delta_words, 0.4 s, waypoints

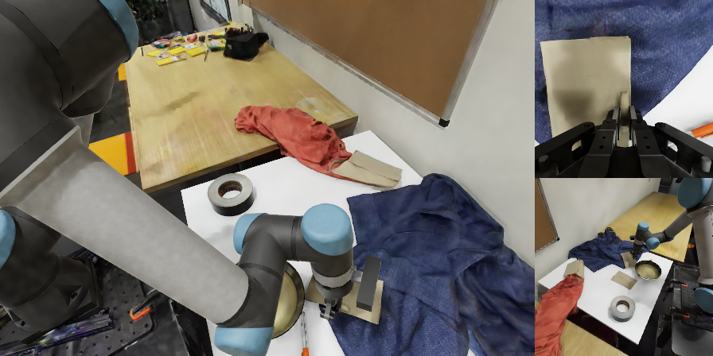R 89 654 242, 12 99 -3, -41 2 -91, 9. Camera 711, -7 71 70, 100 10 0

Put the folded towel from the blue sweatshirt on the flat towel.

R right 18 up 173 near 10 tipaway 2 tipleft 7 close 9
